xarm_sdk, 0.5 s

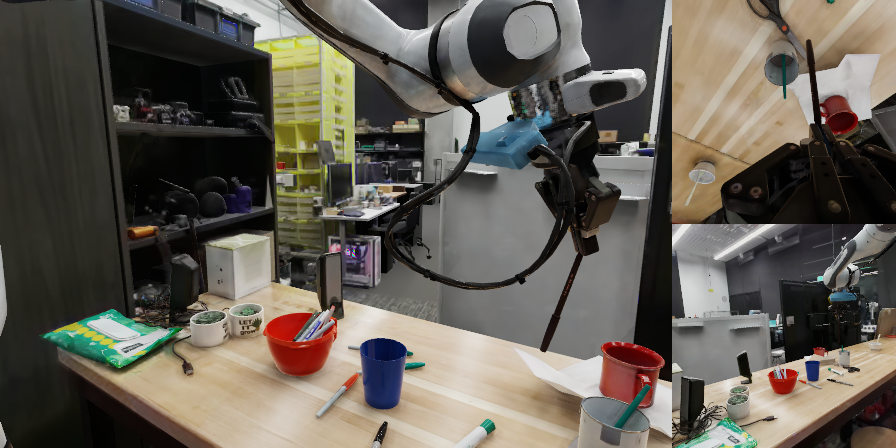R 543 -384 314, 22 -27 -94, 80 60 2, 6. Camera -50 -390 437, 83 53 -19, 54 -84 0
arm.set_servo_cartesian([543.4, -384.5, 314.0, 178.8, 20.3, 126.5])
arm.set_gripper_position(56)

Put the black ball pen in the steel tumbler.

arm.set_servo_cartesian([557.4, -478.9, 273.3, 179.9, 21.9, 128.0])
arm.set_gripper_position(2)
